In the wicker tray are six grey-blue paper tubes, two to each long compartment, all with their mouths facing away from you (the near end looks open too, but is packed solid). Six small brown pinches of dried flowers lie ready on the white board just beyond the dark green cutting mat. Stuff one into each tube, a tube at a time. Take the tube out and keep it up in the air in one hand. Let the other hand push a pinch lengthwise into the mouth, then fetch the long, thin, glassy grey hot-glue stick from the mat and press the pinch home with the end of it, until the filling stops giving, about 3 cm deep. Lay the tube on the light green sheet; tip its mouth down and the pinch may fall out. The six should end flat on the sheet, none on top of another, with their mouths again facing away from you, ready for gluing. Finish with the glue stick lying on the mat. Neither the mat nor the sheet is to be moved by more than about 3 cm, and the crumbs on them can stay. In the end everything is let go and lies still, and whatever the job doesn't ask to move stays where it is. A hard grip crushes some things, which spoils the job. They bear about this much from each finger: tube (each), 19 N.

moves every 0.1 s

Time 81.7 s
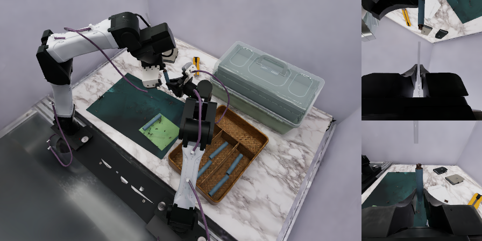C558 R484675407419488558559498581017 L478635409519578560402521503006

L498500502506500503495
L498501501505499502495
L498499501505499501495
L498499500505499501495
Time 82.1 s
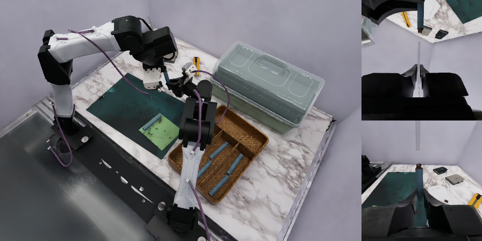C558 R484675407419488558559498581017 L479638409518578560402520504006

L497499500505499501495
L497498500505499501495
L496496500505499500495
L496493500505499500495
